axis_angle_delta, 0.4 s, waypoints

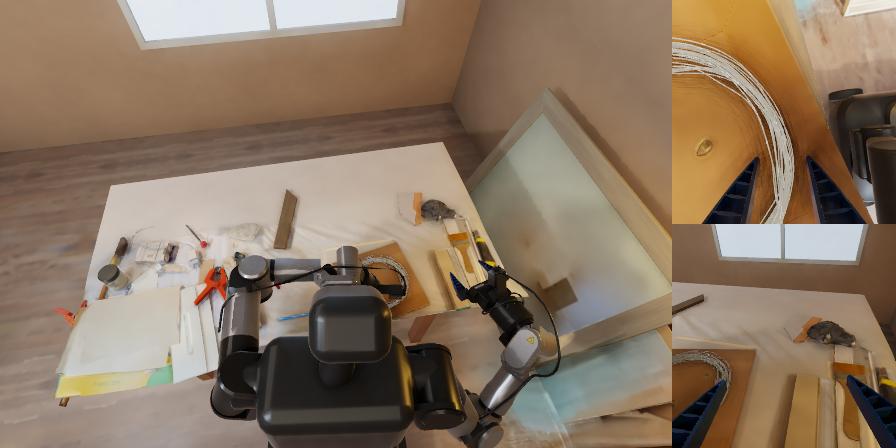R 341 -415 188, 90 35 -27, 37 -93 3, 101. L 293 -149 26, -3 -42 -91, -100 9 0, 38. Camera -154 -12 1177, 57 0 -82, -2 -100 -2

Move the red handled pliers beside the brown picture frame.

left position: 0.0 0.1 6.7; rotation: 0.92 -0.15 -0.36 0.3; gripper: 7.7
